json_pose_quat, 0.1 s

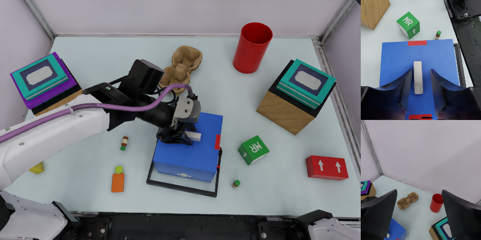R 273 -197 595, 90 41 12, 41 -91 6, 88. L 231 -18 167, -18 -86 -48, -98 20 -1, 36. Camera 0 -2 707, 45 2 -89, 2 -100 -1
{"right": {"position": [0.273, -0.197, 0.595], "rotation": [0.137, -0.643, -0.160, -0.736], "gripper": 0.088}, "left": {"position": [0.231, -0.018, 0.167], "rotation": [0.394, 0.541, -0.668, 0.325], "gripper": 0.036}}

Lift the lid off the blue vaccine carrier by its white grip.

{"right": {"position": [0.273, -0.197, 0.596]}, "left": {"position": [0.236, -0.018, 0.156], "rotation": [0.382, 0.558, -0.663, 0.323]}}
